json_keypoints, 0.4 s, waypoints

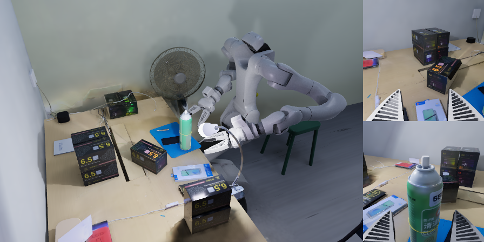R 341 33 160, 83 43 -36, 46 -89 1, 98. L 375 315 213, 85 -33 -41, -37 -93 0, 75. Camera 841 1251 1062, -28 -78 -56, -94 34 0
{"right": {"points": [241.8, -18.2, 203.6, 313.8, 85.5, 159.7, 368.3, -19.1, 160.4]}, "left": {"points": [272.8, 355.5, 261.9, 357.1, 271.2, 212.5, 392.1, 359.4, 212.7]}}

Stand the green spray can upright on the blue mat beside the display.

{"right": {"points": [230.8, -22.1, 202.2, 302.2, 82.4, 157.4, 357.7, -24.4, 158.4]}, "left": {"points": [273.0, 355.6, 262.6, 357.4, 271.1, 213.2, 392.5, 360.4, 213.6]}}
